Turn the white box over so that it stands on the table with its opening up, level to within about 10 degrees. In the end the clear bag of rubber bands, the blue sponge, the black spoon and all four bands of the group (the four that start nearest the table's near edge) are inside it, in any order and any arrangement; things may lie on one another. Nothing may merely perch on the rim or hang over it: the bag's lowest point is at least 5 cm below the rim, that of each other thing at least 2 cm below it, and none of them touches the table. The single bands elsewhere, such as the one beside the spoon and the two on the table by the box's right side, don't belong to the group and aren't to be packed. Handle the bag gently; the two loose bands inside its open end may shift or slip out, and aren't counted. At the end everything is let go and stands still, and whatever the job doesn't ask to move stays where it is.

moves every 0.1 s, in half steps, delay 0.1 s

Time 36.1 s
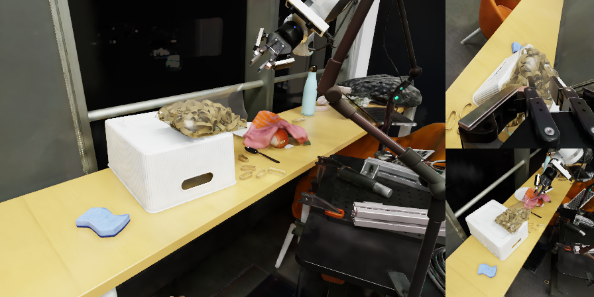C522 R522524462433550445427444539026e627427417

R507542614443520442500
R506556610451518436500
R505568606456516430500
R489576558467512432500
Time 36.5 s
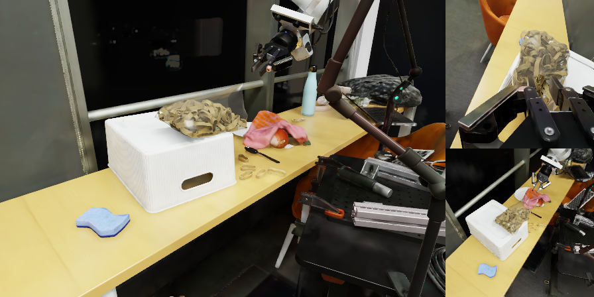C522 R525531477440552440422479559026e610435424

R476580512474510436500
R471562480485504454500
R474538467491500471500
R485514481496500484500
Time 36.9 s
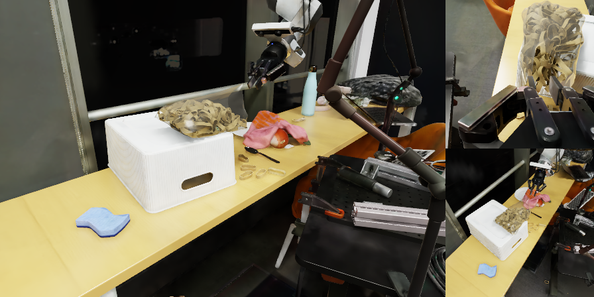C522 R521542477451559436422504563026e600442427

R493498498500502492500
R500492508
R500492510
R500492508
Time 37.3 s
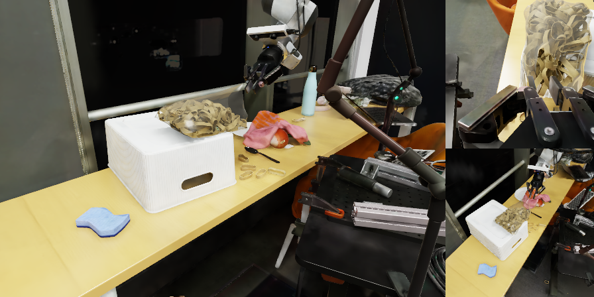C522 R521543475452559435423506563026e598443426

R502490508
R501490506
R501490504
R500492502
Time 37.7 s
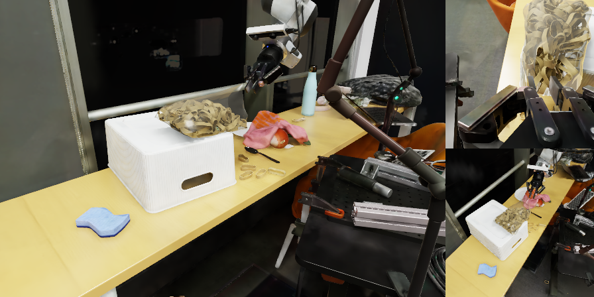C522 R521543476453561436423507563026e599442426

R500494502
hold
hold
hold
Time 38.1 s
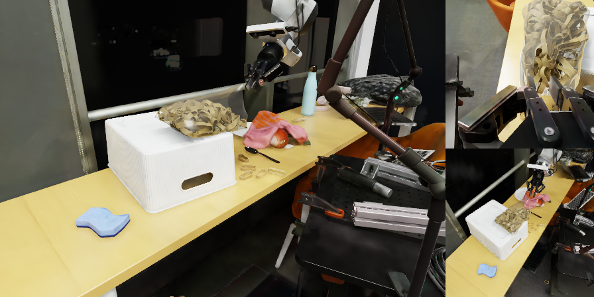C522 R521542477453561436423507564026e599442426

hold
hold
hold
hold
hold
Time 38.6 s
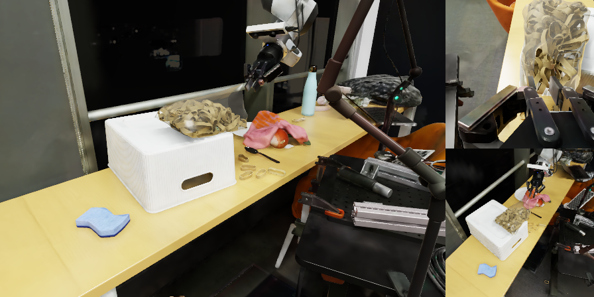C522 R521542476453561436423507564026e599442426

hold
R499510494
R497518488
R490528476
R486538466
R484544459
R481546455
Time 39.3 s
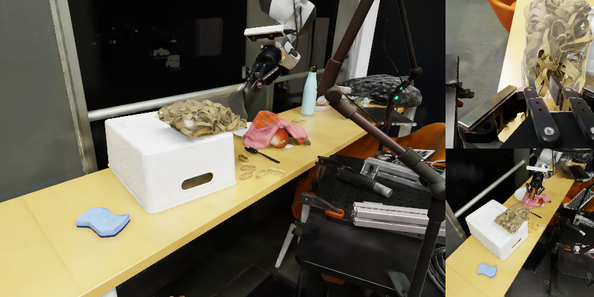C522 R519545473454561435423508563026e598442426

R478544454
R477544454
R481538463
R485532471
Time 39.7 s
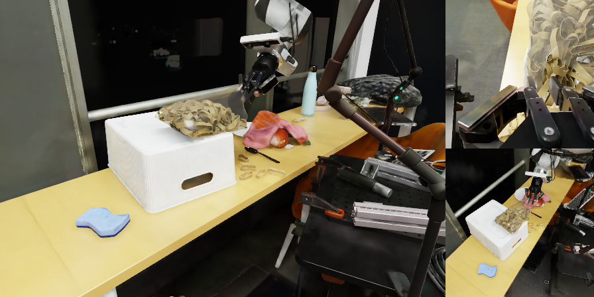C522 R516550466455561435423509563026e597443424

R492524483
R494518491
R497514497
R498512499
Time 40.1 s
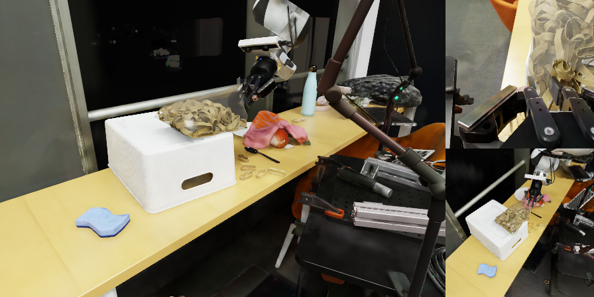C522 R515552465455561435423509563026e597443424

R497512497
R497512497
R500512498
R500508500
R500506502
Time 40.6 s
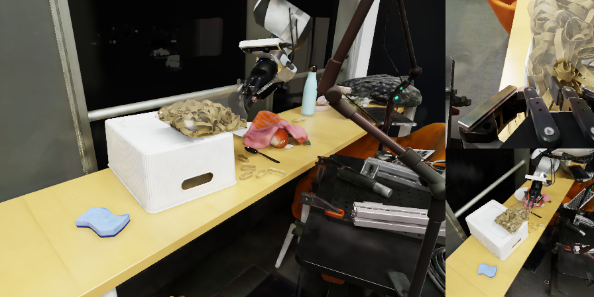C522 R515553464453560436423507563026e597443423

hold
hold
hold
hold
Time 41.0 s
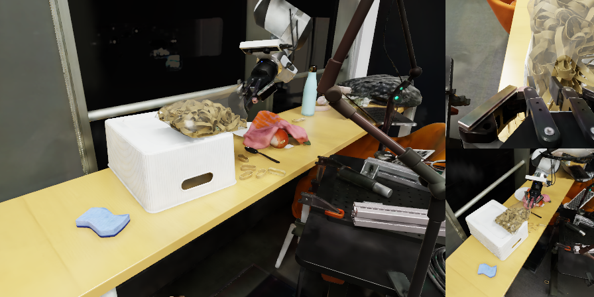C522 R515553464453561436423507564026e596443423

hold
hold
R498498500500498500474
R498498500500498500474
R498498500500498500477
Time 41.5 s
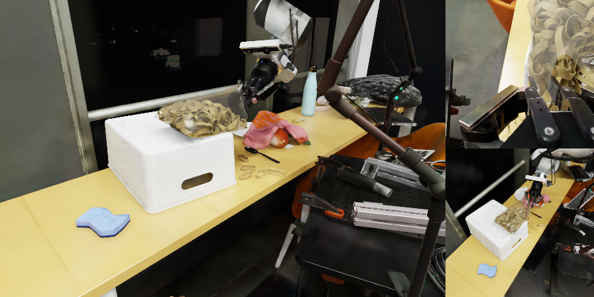C522 R515553464453561436423507564011e596443423

R498498500498498499487
R498498500498498499492
R498498500498498499492
R498498500498498499492
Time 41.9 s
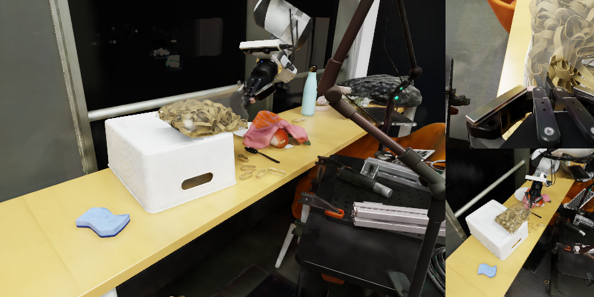C522 R515553464453561436423507563008e596443423

hold
hold
hold
R504500501
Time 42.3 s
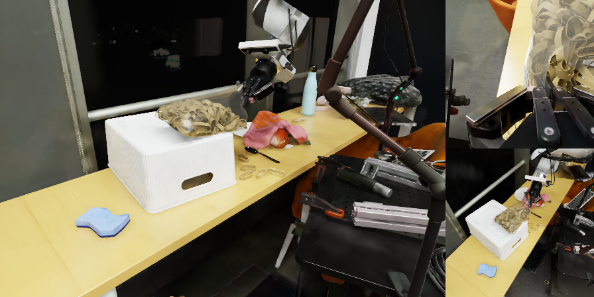C522 R514553464453560435422507563008e596444423

R505484505
R504468507
R505442503508506500493
R503416495515512503493
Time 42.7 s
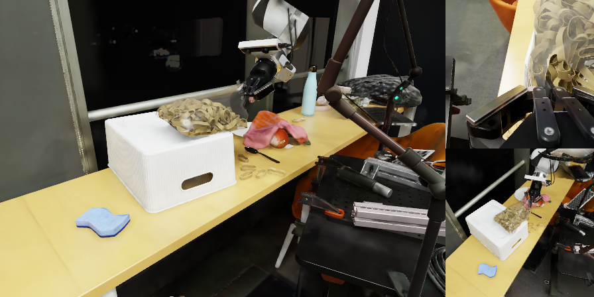C522 R515552465454561435423508563007e597442422

R496404450528520504493
R490402401536526506493
R483400348537526508495
R481398313533524508495
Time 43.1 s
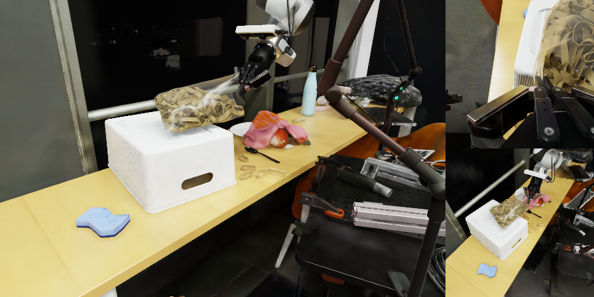C522 R509542461449572453429497571005e609434416

R477406304528518506495
R472414309524514505495
R459430325521510501495
R447446340518508498495
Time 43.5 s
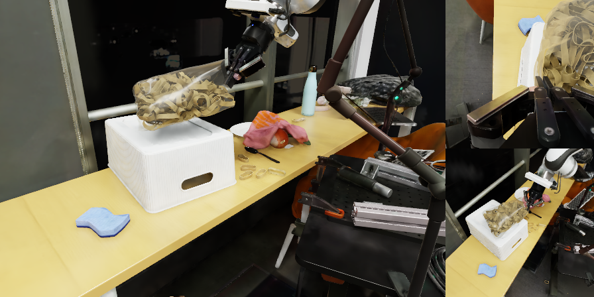C522 R500530433447578467435487574005e625425408

R431468352513506495495
R417482362510504491495
R397500373506500490495
R377516384503498489495
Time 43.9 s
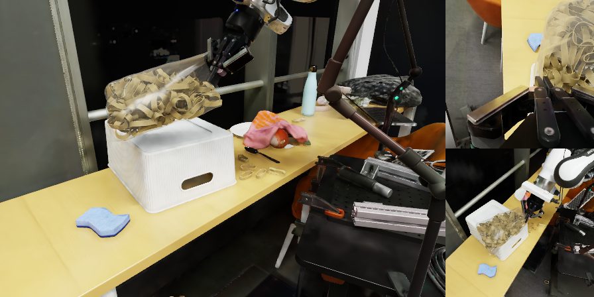C522 R490527409452582471434487574005e623426403

R366538391500496490495
R360552390495494489495
R360564390489492488495
R358568390486492491495
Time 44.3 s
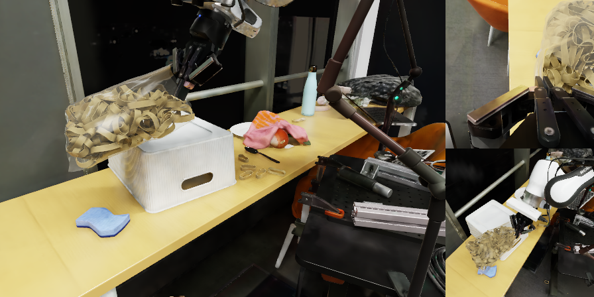C522 R473534393459585468431494572005e606433397

R360574388480494495495
R362578390475494498495
R368584388471496499495
R372586389469498501495
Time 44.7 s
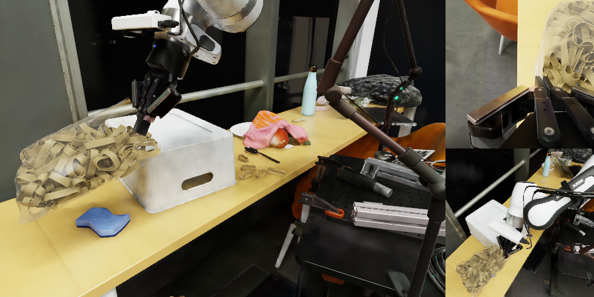C522 R455550374465583457429506570005e586449392

R378590388466500506495
R383592382465502510495
R394592378461506516495
R402590376460508522495
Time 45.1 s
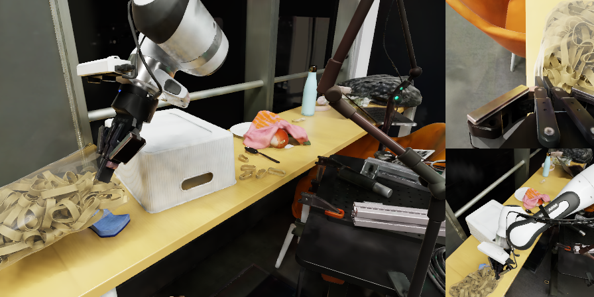C522 R442567357464574444430518569005e573468392

R416580391459514526495
R429570404462520530495
R448564449473516525495
R465562484486510518495
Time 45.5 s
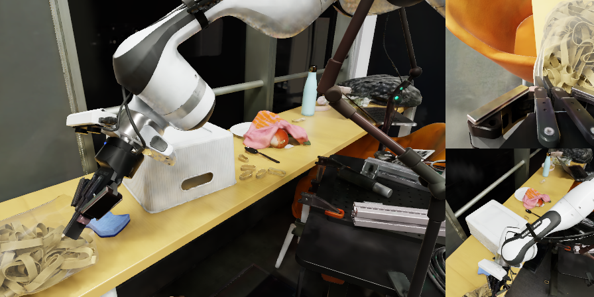C522 R436580344455560435433525570005e566482392

R472558503495506514495
R476552504498504511495
R483548496500504508495
R491550490501504504495
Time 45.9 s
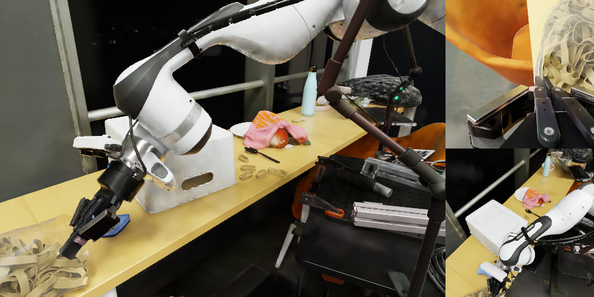C522 R434588346451556433433525570005e564491394

R495540489
R500530490
R500522490
R502518491
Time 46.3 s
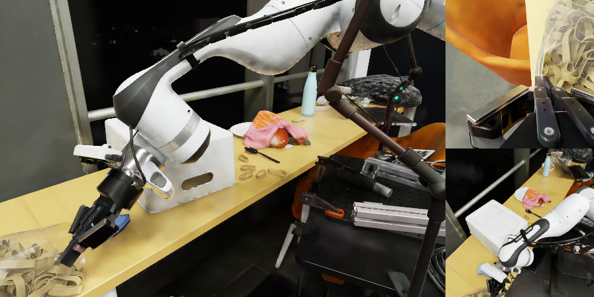C522 R433591346451555433432524570005e564495394

R502516489
R503516489
R504514491
R502512493
